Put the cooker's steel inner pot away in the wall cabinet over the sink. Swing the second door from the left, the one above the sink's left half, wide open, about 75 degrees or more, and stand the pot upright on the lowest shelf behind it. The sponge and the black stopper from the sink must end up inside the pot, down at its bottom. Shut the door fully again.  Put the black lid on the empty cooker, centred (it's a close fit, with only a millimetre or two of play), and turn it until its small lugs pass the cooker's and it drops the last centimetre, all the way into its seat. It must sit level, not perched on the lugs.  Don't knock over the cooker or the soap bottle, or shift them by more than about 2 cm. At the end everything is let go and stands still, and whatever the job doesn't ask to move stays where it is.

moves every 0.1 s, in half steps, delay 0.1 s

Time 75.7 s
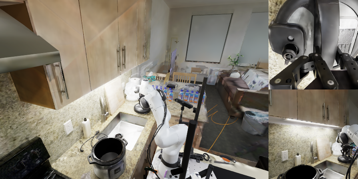C523 R528705615494598516405500467029e541623486

R491396470
R484416450501496498490
R479422432501494498490
R468432406500492500490
R464438396500492500490
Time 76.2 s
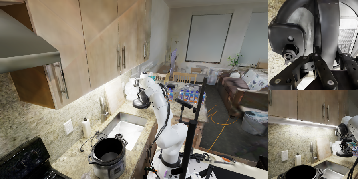C523 R524683603494599515407500464029e540604474

R462448384503490499490
R464450385503490499490
R463450382503490499490
R462450384502490501490
R461454386504490500490
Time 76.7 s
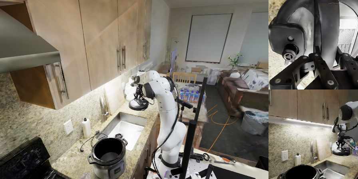C523 R513671573492599514411500455029e544583449

R461458382502490501490
R463462382503492499490
R460462383502492501490
R460468383503490499490
R458472383502490501490
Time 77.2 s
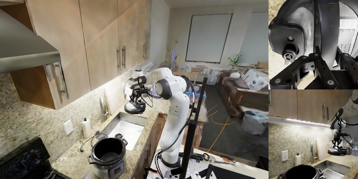C523 R500661538490599514416500445029e563573426

R458476383502492501490
R456476382502492501490
R457478380503490499490
R457478380502490501490
R457478380502492501490
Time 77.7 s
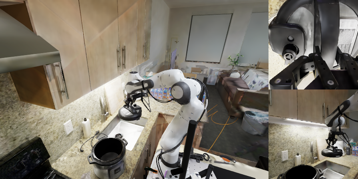C523 R489658506489599513422500437029e577573413

R458478383502492501490
R456480384502492501490
R456482384502492501490
R457486384499492502490
R457486384499492502490
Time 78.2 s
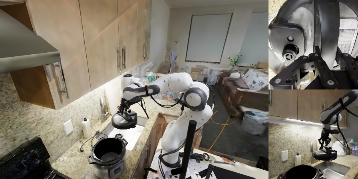C523 R478655478489599513427500431029e586575405

R458490389499492502490
R458490389502492501490
R457494391502494501490
R459494392499494502490
R458494393499494502490
